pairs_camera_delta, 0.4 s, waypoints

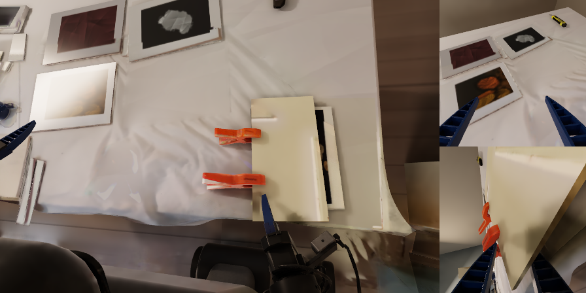R 103 131 648, -16 -76 63, 35 56 75, 43. L -452 -62 644, 51 -60 62, 86 36 -36, 102. Camera 699, -26 -24 -93

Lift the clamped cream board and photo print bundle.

R: position x=+0 y=-2 z=-1 grip=-43
